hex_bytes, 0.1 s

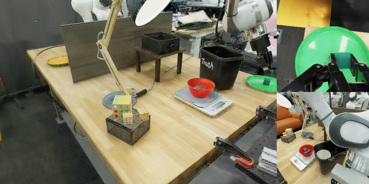R 603 358 801, 34 85 -40, -74 -2 -67, 25. Camera 433, -1 49 87, 100 2 0

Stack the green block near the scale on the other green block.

7F37FC81B7FD7FD80AFFF
